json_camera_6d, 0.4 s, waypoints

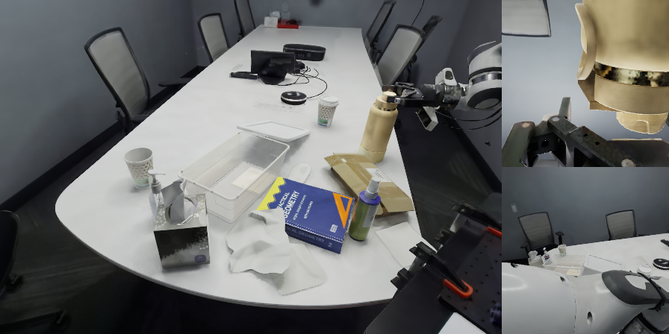R 452 -250 992, -98 -9 17, -19 60 -78, 88. Camera 606, 2 -82 -57
{"arm": {"position": [0.452, -0.250, 0.992], "rotation": [0.031, 0.798, 0.602, -0.189, 0.596, -0.780], "gripper": 0.088}}

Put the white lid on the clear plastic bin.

{"arm": {"position": [0.431, -0.308, 0.946], "rotation": [0.076, 0.955, 0.285, -0.346, 0.293, -0.891], "gripper": 0.081}}
